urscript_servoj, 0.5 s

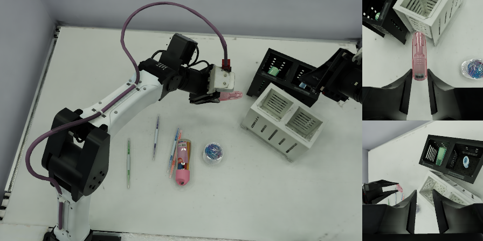R joints -2 84 75 -26 -21 23, 415 -247 256, 77 34 -54, 1 -85 -52, 31. L joints -29 120 97 -26 46 53, 417 -35 146, 6 -85 -52, -98 5 -20, 27. Camera 20 51 845, 41 2 -91, 6 -100 1
servoj([-0.0403, 1.4577, 1.3015, -0.4579, -0.3675, 0.4078]) # right
rq_move(166) # right
servoj([-0.4992, 2.0931, 1.6914, -0.4496, 0.7960, 0.9224]) # left
rq_move(178) # left

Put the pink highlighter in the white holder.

servoj([0.1132, 1.3338, 0.9566, -0.0526, -0.5189, 0.6562]) # right
rq_move(123) # right
servoj([-0.5430, 2.0670, 1.6809, -0.1913, 0.8505, 0.7505]) # left
rq_move(255) # left
